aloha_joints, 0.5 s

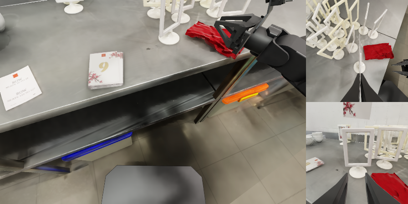R joints -36 51 41 -101 -62 12 8, 616 -172 144, 69 72 0, 72 -69 0, 28. L joints 110 -12 -82 55 99 4 -71, 732 -12 393, 46 -45 -76, -68 -73 2, 1. Torso joints 100. Base. Camera 220 25 366, 50 -1 -87, 1 -100 2
[1.916, -0.212, -1.425, 0.966, 1.733, 0.064, -1.234, 0.01, -0.621, 0.887, 0.709, -1.765, -1.076, 0.217, 0.134, 0.28, 0.100, 0.000, 0.000, 0.000]

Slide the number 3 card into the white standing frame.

[1.916, -0.212, -1.425, 0.966, 1.733, 0.064, -1.234, 0.00, -0.637, 0.884, 0.718, -1.760, -1.076, 0.217, 0.182, 0.30, 0.100, 0.002, -0.003, -0.009]
